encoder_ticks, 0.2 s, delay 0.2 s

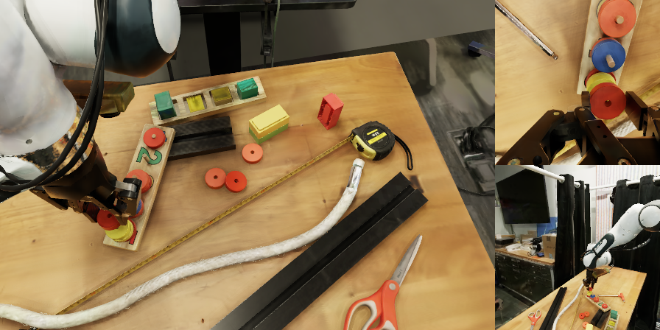R joints -13 42 5 -99 1 145 -5, 681 -102 81, 8 4 -100, 10 99 5, 36. Camera 869 92 601, -46 0 -89, 0 100 0
1896,2525,2099,926,2054,3698,1993,36

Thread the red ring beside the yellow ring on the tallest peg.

1897,2541,2099,945,2055,3703,1994,0
